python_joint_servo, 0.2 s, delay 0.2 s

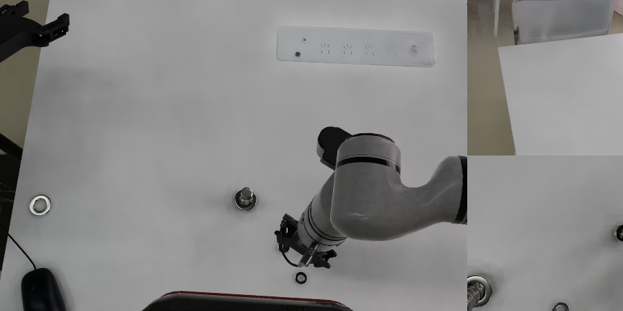R joints 53 98 -148 -98 -116 -76 292, 194 -88 61, -11 6 -99, -52 -86 0, 28. L joints -21 -116 52 74 134 59 -129, 524 317 163, 78 -23 -58, -29 -96 0, 62. Camera 125 8 801, 28 1 -96, 4 -100 0
right.servo_j([0.933, 1.705, -2.585, -1.709, -2.024, -1.335, 5.102])
right.gripper.move(0.028)
left.servo_j([-0.367, -2.023, 0.916, 1.289, 2.336, 1.035, -2.256])
left.gripper.move(0.062)

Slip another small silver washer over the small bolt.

right.servo_j([0.949, 1.845, -2.632, -1.590, -2.089, -1.298, 5.118])
right.gripper.move(0.029)
